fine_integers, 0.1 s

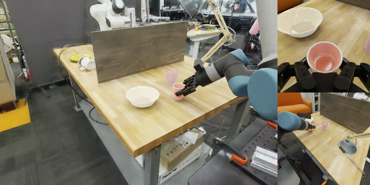R 489 4 46, 63 44 -64, 57 -82 0, 54. Camera 26 574 441, 71 -51 -49, -59 -81 -2
48899,406,4592,-25105,-7880,-11786,5388

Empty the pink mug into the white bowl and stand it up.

49040,278,4280,-25107,-7897,-11796,8492
